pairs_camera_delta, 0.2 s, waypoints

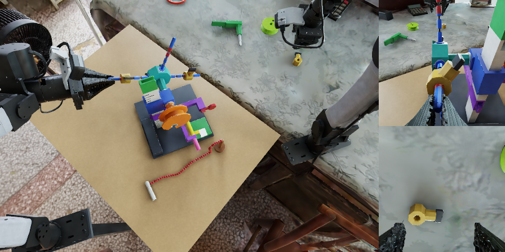R 345 -283 757, -3 24 97, 7 -97 24, 60. L -198 -113 583, 91 -21 36, 34 87 -34, 8. Camera 709, -2 -37 -93

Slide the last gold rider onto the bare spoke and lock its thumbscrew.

R: position x=+9 y=+27 z=+16 rotation rx=-7.0 ry=-0.2 rz=-1.9 grip=+1 | L: position x=-2 y=+12 z=+29 rotation rx=-1.9 ry=-1.5 rz=+0.1 grip=-3
